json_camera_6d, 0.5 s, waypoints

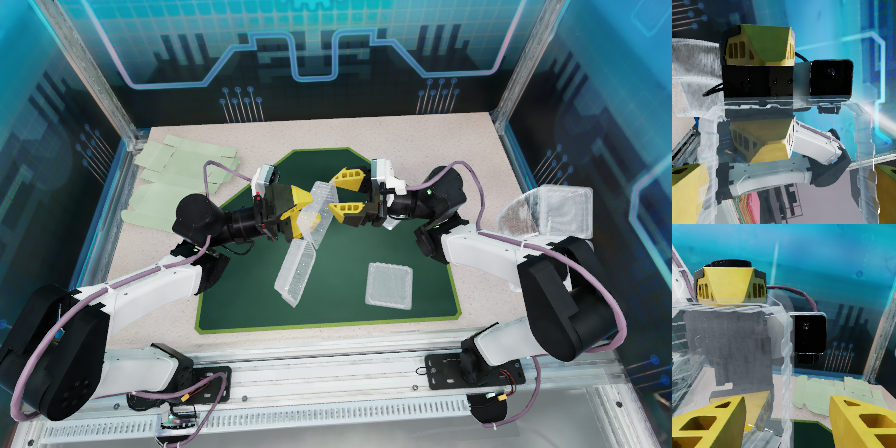R -1 -53 663, -99 -9 -11, 5 -93 36, 42. L -45 -25 646, 98 -21 -3, -11 -36 -93, 82. Camera 824, 0 -53 -85
{"right": {"position": [-0.001, -0.053, 0.663], "rotation": [0.131, -0.347, -0.929, 0.048, -0.933, 0.356], "gripper": 0.042}, "left": {"position": [-0.045, -0.025, 0.646], "rotation": [-0.188, -0.910, 0.371, -0.109, -0.356, -0.928], "gripper": 0.082}}

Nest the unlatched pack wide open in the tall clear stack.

{"right": {"position": [-0.005, -0.052, 0.666], "rotation": [0.129, -0.331, -0.935, 0.057, -0.939, 0.340], "gripper": 0.042}, "left": {"position": [-0.045, -0.025, 0.646], "rotation": [-0.185, -0.910, 0.370, -0.109, -0.356, -0.928], "gripper": 0.068}}
